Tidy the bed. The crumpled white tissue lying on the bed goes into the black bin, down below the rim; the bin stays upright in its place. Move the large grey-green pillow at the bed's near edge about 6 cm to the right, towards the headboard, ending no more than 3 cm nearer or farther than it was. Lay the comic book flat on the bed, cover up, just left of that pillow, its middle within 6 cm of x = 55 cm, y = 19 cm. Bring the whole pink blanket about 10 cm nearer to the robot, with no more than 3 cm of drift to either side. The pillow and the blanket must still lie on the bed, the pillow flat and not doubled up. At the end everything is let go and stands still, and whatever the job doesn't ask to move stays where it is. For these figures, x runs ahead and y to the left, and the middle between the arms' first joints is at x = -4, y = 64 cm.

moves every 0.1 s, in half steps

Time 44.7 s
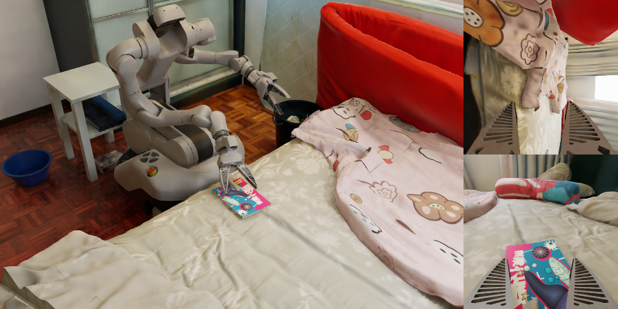C534 R508779587531542414407493463118e407745700 L562759731563536431524407473098e430712813

R528524544
R517512526
R509504514
R505498507
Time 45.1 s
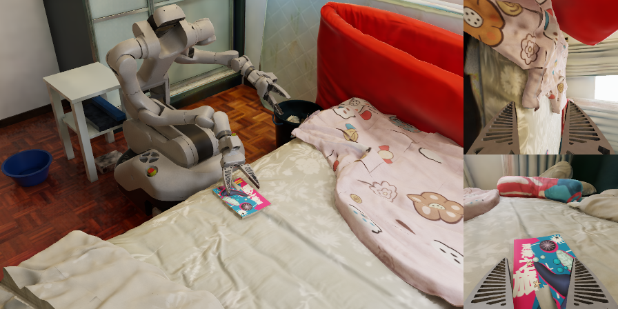C534 R510781590531542415407493463118e408744701 L562759731563536431524407473098e430712813

R505498507
R505496507
R505496507
R502500504
hold
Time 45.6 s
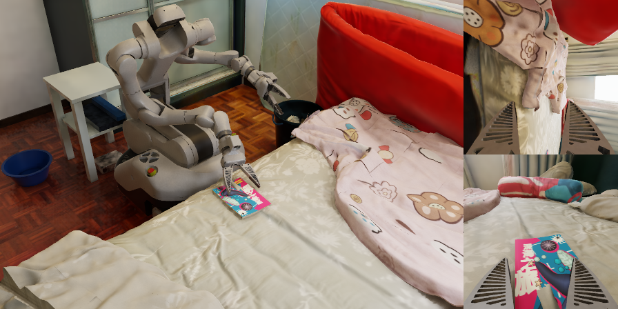C534 R511781591531542415407493463118e408744702 L562759731563536431524407473098e430712813

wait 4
R499500501
R496506502
R494510500
R494514500
R497516500
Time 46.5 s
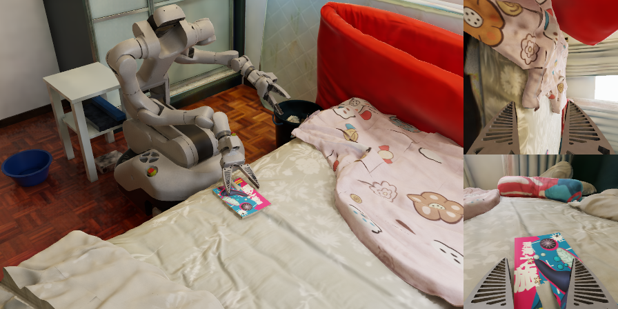C534 R510783592531542415407493463118e407744702 L562759731563536431524407473098e430712813

R499514499
R499512499
R499512499
R487512488
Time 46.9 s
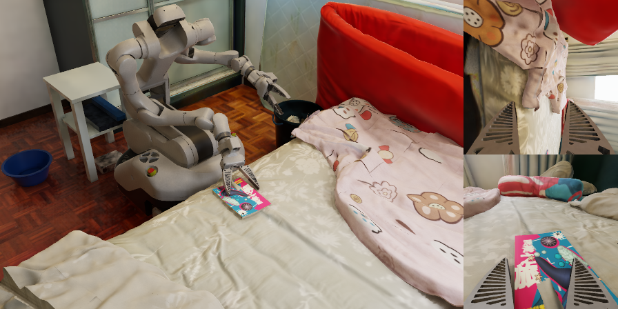C534 R510784592531542415407493463118e406744702 L562759731563536431524407473098e430712813

R473512476
R459512465501504501500
R451514461
R448514459501504501500
